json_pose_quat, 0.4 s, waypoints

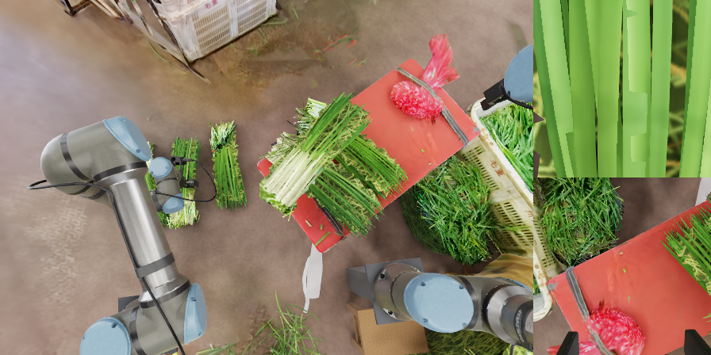R 406 -575 712, 0 1 -100, -4 100 1, 87. L 481 338 38, 0 0 -100, -12 -99 0, 88. Camera 148 -20 1329, 25 -1 -97, -13 -99 -2
{"right": {"position": [0.406, -0.575, 0.712], "rotation": [0.002, -0.020, 1.000, 0.004], "gripper": 0.087}, "left": {"position": [0.481, 0.338, 0.038], "rotation": [0.002, 0.998, -0.060, -0.001], "gripper": 0.088}}

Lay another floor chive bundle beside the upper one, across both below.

{"right": {"position": [0.406, -0.575, 0.711], "rotation": [0.003, -0.019, 1.000, 0.004]}, "left": {"position": [0.504, 0.335, 0.043], "rotation": [0.001, 0.998, -0.070, -0.005]}}
